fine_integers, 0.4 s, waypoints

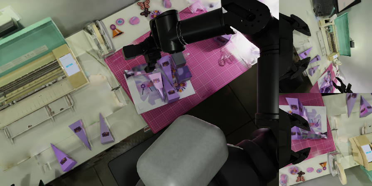R 486 -149 105, 16 17 -97, 97 -22 12, 75. L 259 458 240, 74 -29 -61, -37 -93 -1, 92. Camera 170 49 1140, 18 -10 -98, -50 -87 0
48566,-14905,10457,-24015,-19378,-3685,7453,25871,45838,23987,26353,-5024,13021,9240

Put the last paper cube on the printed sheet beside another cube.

50837,-39788,8122,-28209,-13311,-1909,7526,25871,45838,23987,26353,-5024,13021,9240
